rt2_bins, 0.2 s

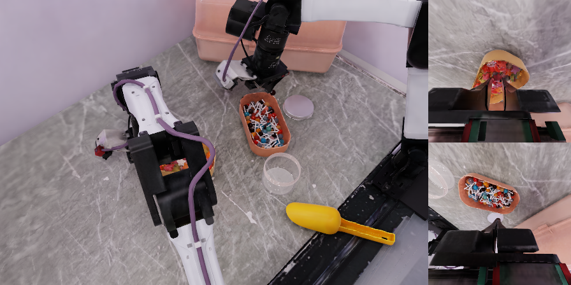R 341 -154 132, 8 10 -99, 98 -20 5, 2. L 415 118 34, 3 10 -99, 92 -39 -1, 26. Camera -4 345 742, 42 -40 -81, -68 -73 0

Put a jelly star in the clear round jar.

0 94 154 128 142 124 92 255 128 127 128 128 128 128 177
